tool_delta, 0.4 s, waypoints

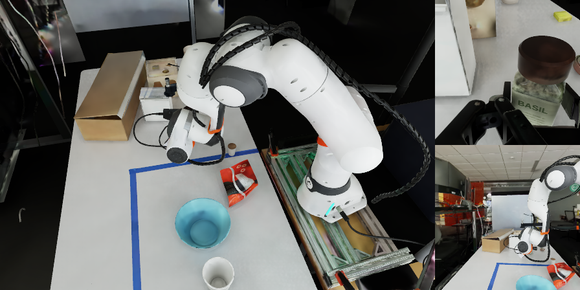R -122 869 941, 3 37 93, 100 0 -3, 56. Camera 919, 0 74 67, 100 0 0

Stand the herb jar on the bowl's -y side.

R520500482500500499460
